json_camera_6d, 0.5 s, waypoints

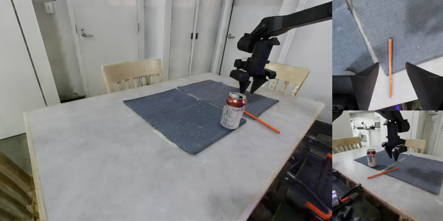R 341 -80 671, -7 85 52, 94 -12 32, 50. Camera 317, 5 -88 -46
{"arm": {"position": [0.341, -0.080, 0.671], "rotation": [-0.338, -0.508, 0.792, 0.938, -0.118, 0.325], "gripper": 0.050}}

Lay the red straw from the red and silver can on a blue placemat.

{"done": true}
